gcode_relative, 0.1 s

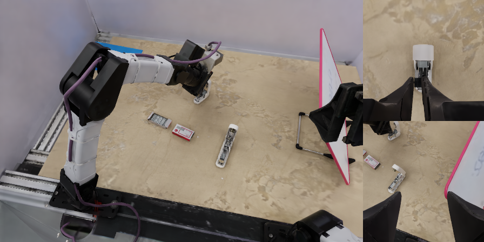R 175 -229 359, 85 30 -43, 34 -94 0, 62. L 445 38 51, 56 -39 -73, -57 -82 -1, 11. Camera -123 1 711, 54 10 -84, 18 -98 0

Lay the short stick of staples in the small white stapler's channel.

T1 G91 G1 X0.0 Y0.0 Z0.0 A0.0 B0.0 C0.0 S62.4
T2 G91 G1 X-0.6 Y-1.3 Z-1.4 A0.0 B0.0 C0.0 S4.5
